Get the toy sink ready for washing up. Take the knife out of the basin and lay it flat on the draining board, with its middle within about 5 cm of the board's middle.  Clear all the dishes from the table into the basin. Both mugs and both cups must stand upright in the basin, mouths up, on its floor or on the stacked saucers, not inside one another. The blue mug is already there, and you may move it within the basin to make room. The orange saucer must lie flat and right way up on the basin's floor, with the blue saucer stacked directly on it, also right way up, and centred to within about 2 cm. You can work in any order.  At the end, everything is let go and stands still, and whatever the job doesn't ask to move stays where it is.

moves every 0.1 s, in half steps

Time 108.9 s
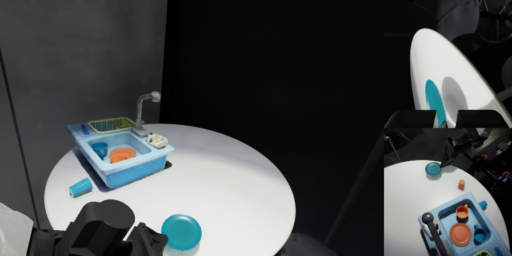C521 R499595325575548546459588474001

R505446509510498487499
R505446509510498487499
R505446509510496487499
R505446510510496487499
R505452510509496488499
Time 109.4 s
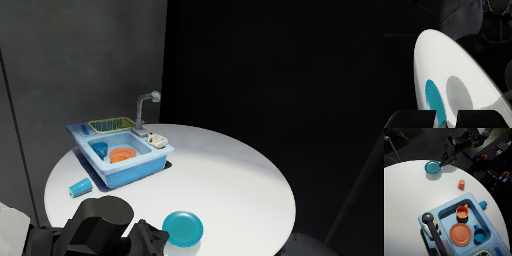C521 R500592325576546546462589475001

R503468508507496492499
R502484505506498496499
R500494504
R499496504
hold
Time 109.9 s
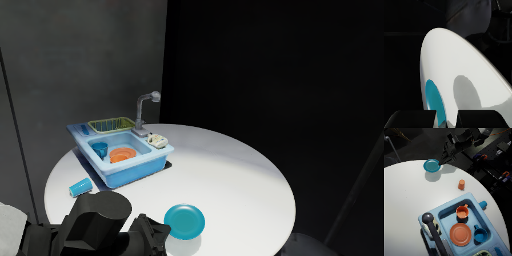C521 R500589326577542548465591477001

hold
hold
hold
hold
R498504499
R498504499
R498504499
R501504498
R501504498
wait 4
R483490521497494501499
R466476543497490503499
R464472548496488505499
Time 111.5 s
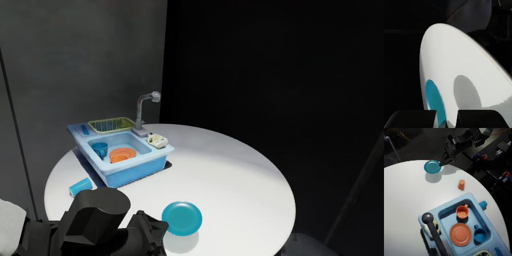C521 R498588328576543549464590477001

R460460557496488505499
R464454559496488505499
R458454563495488507499
R466466549495492507499
R466470549493492508499
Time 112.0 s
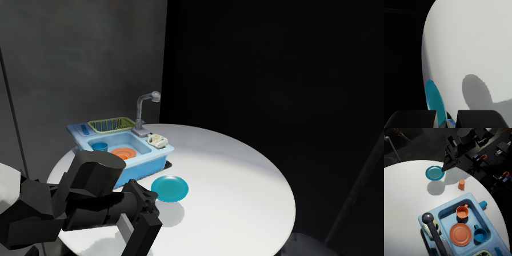C521 R489579342569544558466590472001

R464474548492494510499
R458468559490492509499
R464470548493494508499
R464468548493494508499
R464470548491496507499
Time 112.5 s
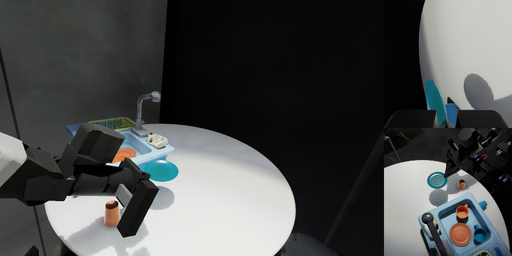C521 R481574353563548561465587467001

R457470556490494509499
R462474547491494507499
R460482547490494509499
R460492547485496511499
R453494555482496512499
